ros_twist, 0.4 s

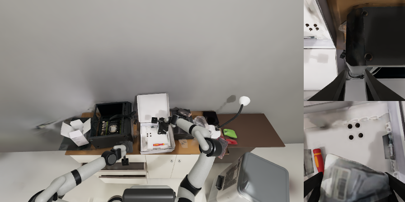R 503 -49 143, 4 45 -89, 100 -9 0, 78. L 339 177 224, 64 6 -76, -9 100 0, 24. Camera -73 -32 1127, 66 4 -75, 2 -100 -3

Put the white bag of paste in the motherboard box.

right_twist: {linear: {x: 0.019, y: 0.007, z: -0.198}, angular: {x: 0.00, y: 0.01, z: -0.01}}
right_gripper: {position: 0.073}
left_twist: {linear: {x: 0.000, y: 0.000, z: 0.000}, angular: {x: 0.00, y: 0.00, z: 0.00}}
left_gripper: {position: 0.024}
